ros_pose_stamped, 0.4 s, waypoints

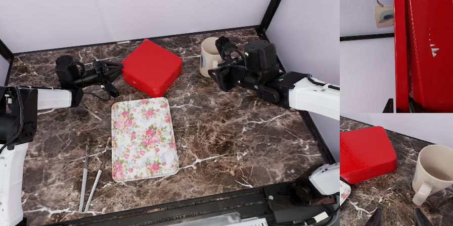R 397 -220 166, 75 37 -54, 45 -89 0, 40. L 535 98 76, 27 -96 -5, 3 6 -100, 19. Camera -35 4 716, 48 -8 -88, -16 -99 0
right_pose: {position: {x: 0.3973, y: -0.2200, z: 0.1659}, orientation: {x: -0.855, y: -0.202, z: -0.465, w: 0.108}}
right_gripper: {position: 0.0396}
left_pose: {position: {x: 0.5346, y: 0.0984, z: 0.0755}, orientation: {x: -0.085, y: 0.721, z: -0.679, w: 0.110}}
left_gripper: {position: 0.0185}

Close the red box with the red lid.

right_pose: {position: {x: 0.4066, y: -0.3395, z: 0.1371}, orientation: {x: -0.874, y: -0.154, z: -0.456, w: 0.073}}
right_gripper: {position: 0.0400}
left_pose: {position: {x: 0.5250, y: 0.1335, z: 0.0818}, orientation: {x: -0.089, y: 0.724, z: -0.676, w: 0.104}}
left_gripper: {position: 0.0175}
